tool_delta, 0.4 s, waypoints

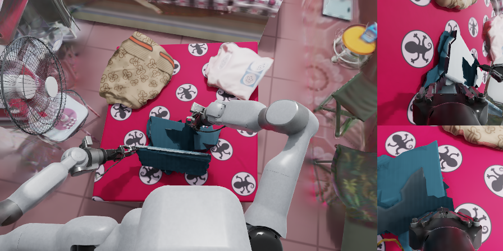R 4 1213 417, -37 92 11, 34 2 94, 0. L -254 1163 278, 64 71 30, 64 -71 31, 43. Camera 1277, 0 94 33, 100 0 0

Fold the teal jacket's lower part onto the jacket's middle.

R497498502501499500500 L518507521526509483494
